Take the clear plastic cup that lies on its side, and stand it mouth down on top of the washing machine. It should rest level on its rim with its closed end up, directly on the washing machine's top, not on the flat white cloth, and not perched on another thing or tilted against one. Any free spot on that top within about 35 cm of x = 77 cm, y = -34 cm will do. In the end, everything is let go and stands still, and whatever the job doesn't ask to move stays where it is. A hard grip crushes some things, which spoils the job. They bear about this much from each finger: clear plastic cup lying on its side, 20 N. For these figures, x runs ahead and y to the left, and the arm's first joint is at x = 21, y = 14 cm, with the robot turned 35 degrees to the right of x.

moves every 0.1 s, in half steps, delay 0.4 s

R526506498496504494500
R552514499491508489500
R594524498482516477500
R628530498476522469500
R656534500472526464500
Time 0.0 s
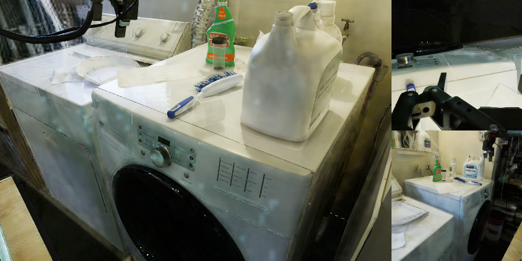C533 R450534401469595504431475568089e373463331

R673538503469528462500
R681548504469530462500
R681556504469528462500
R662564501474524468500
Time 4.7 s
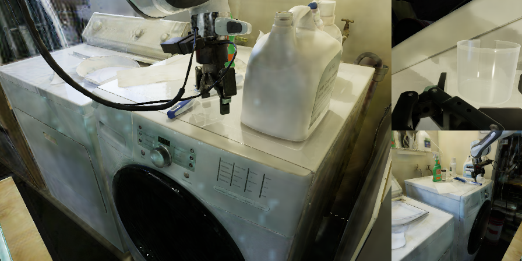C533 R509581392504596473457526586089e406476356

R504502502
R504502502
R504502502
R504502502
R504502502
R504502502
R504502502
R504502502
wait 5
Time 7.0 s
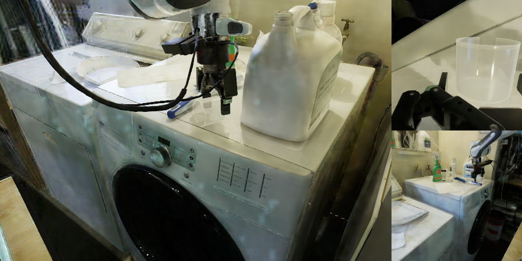C533 R509582393504596474456525586076e407476357

hold
hold
hold
hold
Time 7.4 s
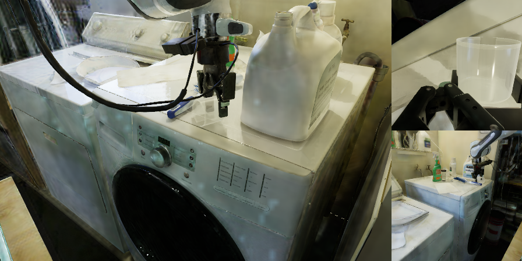C533 R509582393504596474456525586063e407476357

hold
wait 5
R500482500502500498500
R500464500
R492440505507500488500
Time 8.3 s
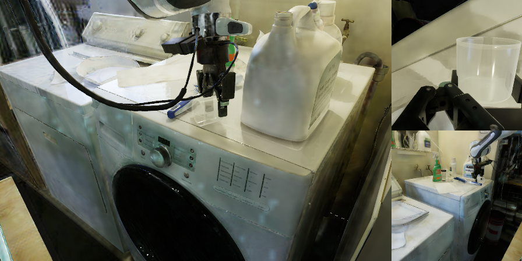C533 R509582393504596473456526586063e407476357

R483422509513500479500
R471424514516498473500
R459436517520498471500
R461464511517498479500
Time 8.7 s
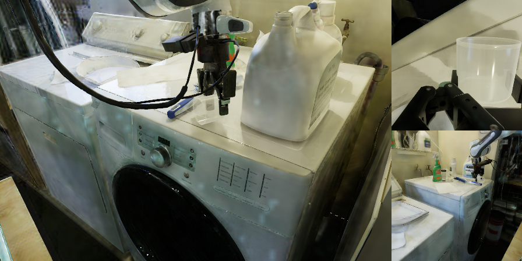C533 R510580393505596473456526586063e406476356

R466488502513498487500
R476502498509498491500
R486508497506498494500
R490508499506498496500
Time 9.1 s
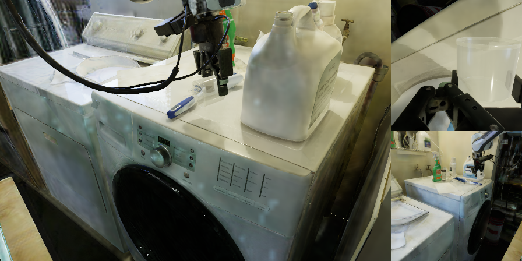C533 R508568396516596479459526588063e399471352

R492506501506498496500
R492504501506500496500
R492500499
R496498496
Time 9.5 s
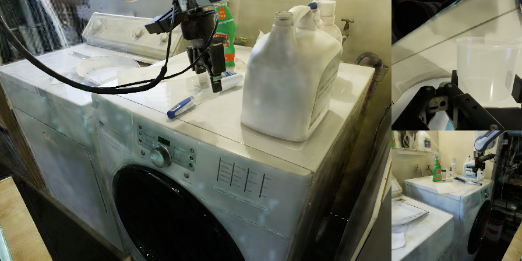C533 R506567396518596481459525588063e395469349

R498496498
hold
R504500500
R504502500
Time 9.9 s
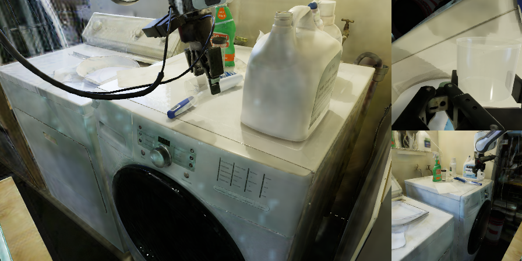C533 R505568396520597483460524588063e394469348

R504504500
R504504500
R504504502
R504502502
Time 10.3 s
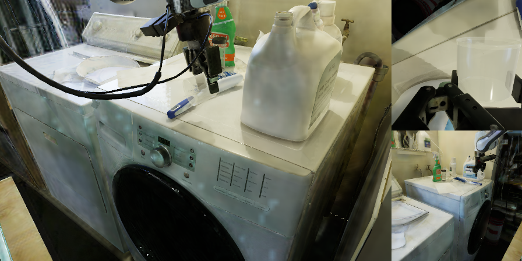C533 R505568395520597483460524588063e393468348

R504502502
R504502502
R504502502
R504502502
R504502504
R504500504
R504498504
R504498502
R502496502
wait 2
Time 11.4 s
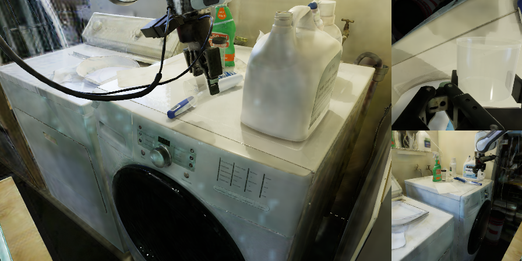C533 R505568396520596483460524588063e394468348

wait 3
R487496511505498492500
R474492526511498481500
R451486543522498467500
R423482553529496456500
R398478559539494447500
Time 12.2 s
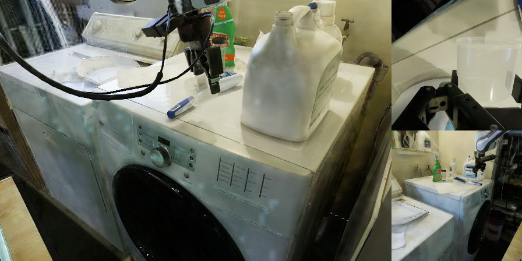C533 R506568396521596483460524588063e393468347

R378476562544494443500
R375480554545494447500
R390490533536494462500
R409494524532496470500
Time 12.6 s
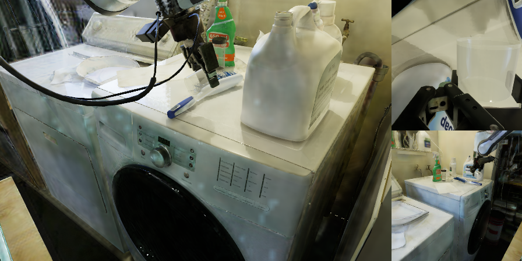C533 R504566406542591494464523590063e387466344

R427496517528498474500
R435500520526498474500
R437504524526498474500
R436508526526498474500
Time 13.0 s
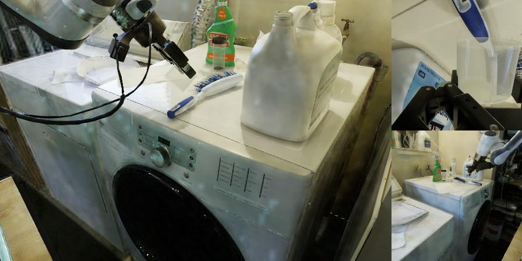C533 R492564415562578510465516592063e378464339

R438504530528498474500
R438526530528498470500
R438546532530500466500
R437558518522500474500
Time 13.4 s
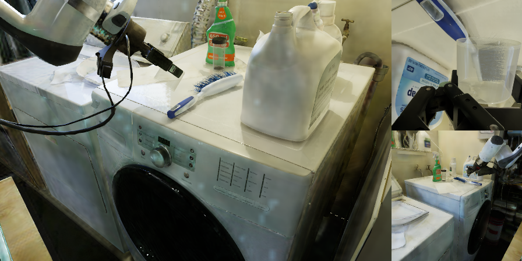C533 R485564420573565520465510593063e374464339

R438564504513500487500
R453548489506502496500
R465530478
R471522480
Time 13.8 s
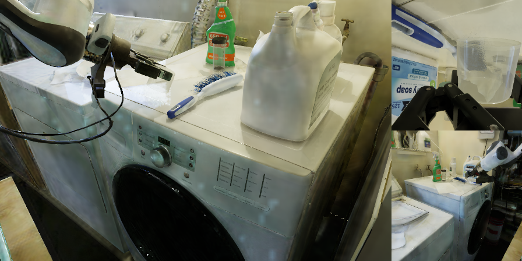C533 R476569427582548531464502593063e373464341

R471522480
R473522480
R475522480
R475522482
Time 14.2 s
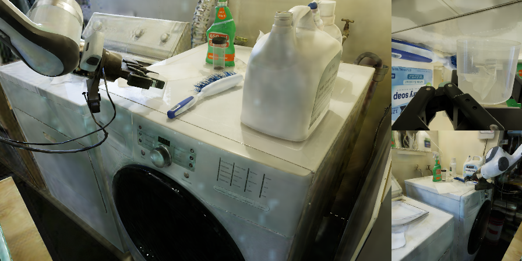C533 R473573428584545531465500594063e374464342

R475522482
R475520482
R475520482
R471524480
R469526478
R471524480
R471524480
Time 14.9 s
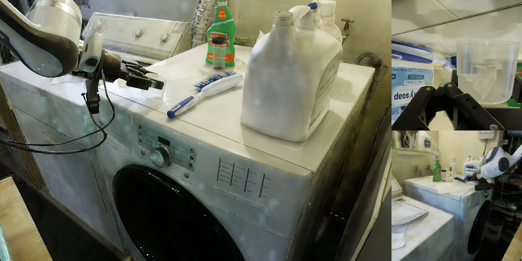C533 R473574428584545531465499594064e374464342

R471524480
R475520482
R475520482
R477520481
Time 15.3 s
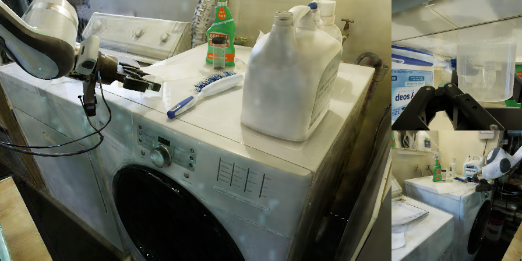C533 R470575427584545532465499594064e373464342

R475520482
R473522480
R473522480
R475522480
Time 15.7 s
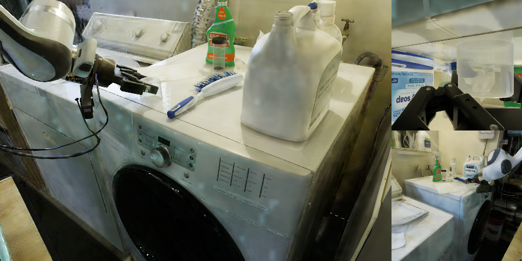C533 R469576426584545532465499594063e372464341

R477522481
R479520481
R479520481
R479520481
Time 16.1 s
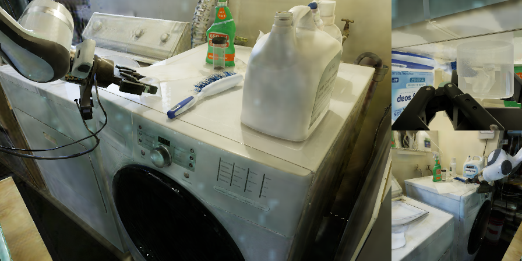C533 R468576426584544532465499594063e372464341

R479520481
R479520481
R479520481498500504526
R479520481498500504526
R479516483498500504524
R485502491498500500514
R484476493500500498505
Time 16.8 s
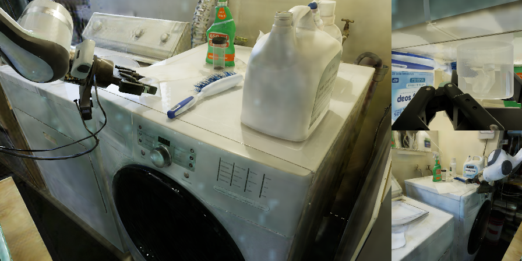C533 R468576426584544532465499594065e372464341

R477458491
R455428481
R436402474
R432382470
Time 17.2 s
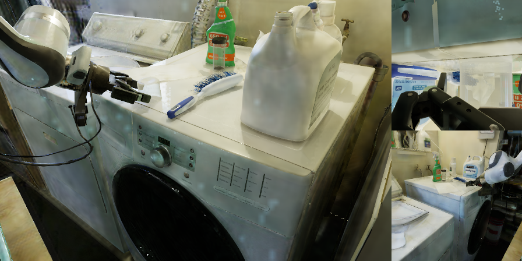C533 R464581424583547531465500594089e371464340

R436368470
R448378471
R458392475
R473428482
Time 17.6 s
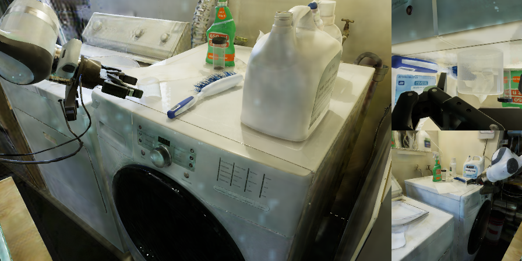C533 R458573422583547530466499594089e362464333

R483456487
R491478493
R496488498
R498490502
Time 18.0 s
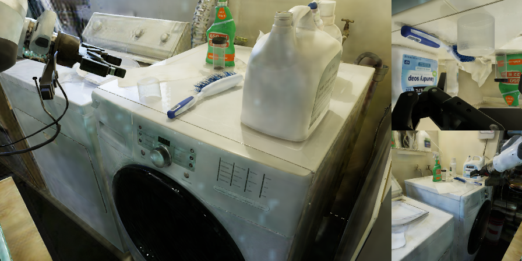C533 R452559420583546531466499594089e348467322

R498490504
R500488504
R502490504
R504492502
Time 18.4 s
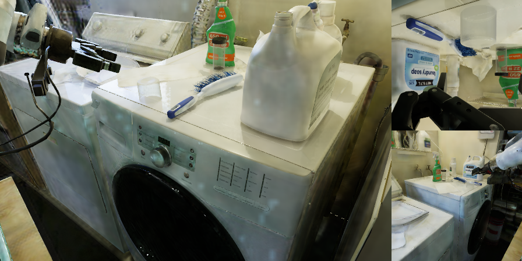C533 R450557418584545531466500594089e343469318

R504496502
R504498502
hold
hold
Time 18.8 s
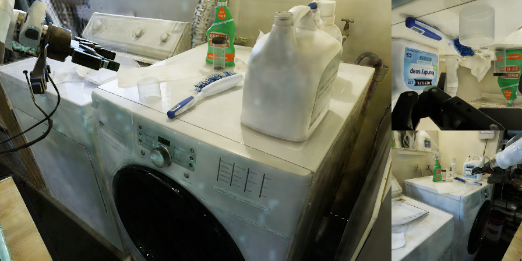C533 R450556418584545531465500594089e343469318

hold
hold
hold
hold
hold
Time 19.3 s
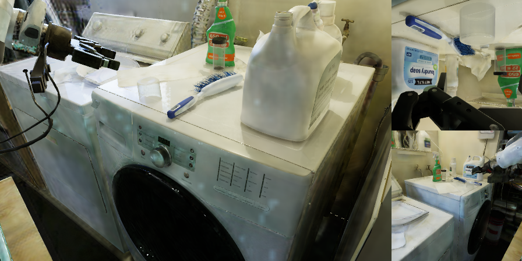C533 R450555418584545531465500594089e343470318

hold
hold
hold
hold
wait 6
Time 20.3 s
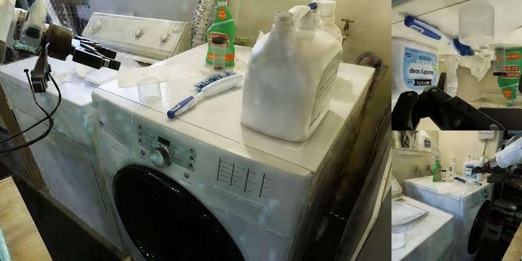C533 R450555418583546531465500594089e343469318

done
